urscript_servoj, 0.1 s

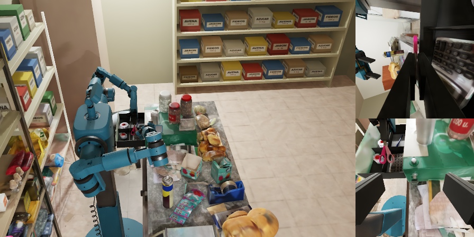R joints 13 91 151 104 69 -13 -143, 321 134 234, -3 74 -67, 100 -2 -6, 72. L joints 88 9 -56 -112 34 -55 15, 207 355 146, 0 -91 -41, -1 41 -91, 3. Camera 341 -1552 1530, 8 81 -58, 100 -9 0
servoj([0.2277, 1.5962, 2.6362, 1.8189, 1.2045, -0.2248, -2.4902]) # right
rq_move(2) # right
servoj([1.5413, 0.1506, -0.9837, -1.9464, 0.5926, -0.9515, 0.2627]) # left
rq_move(243) # left

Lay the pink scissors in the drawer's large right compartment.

rq_move(0) # right
servoj([1.5313, 0.1477, -0.9744, -1.9488, 0.5910, -0.9486, 0.2549]) # left
rq_move(255) # left
